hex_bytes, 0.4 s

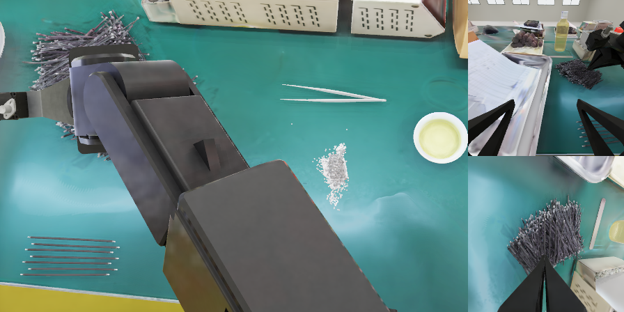R -210 762 262, -24 92 32, -4 -34 94, 0. L -384 718 130, 10 38 92, 99 0 -10, 99. Camera 813, -10 96 25, 100 10 0

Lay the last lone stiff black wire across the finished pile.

8047F2827800800800FFF800800800800800800024
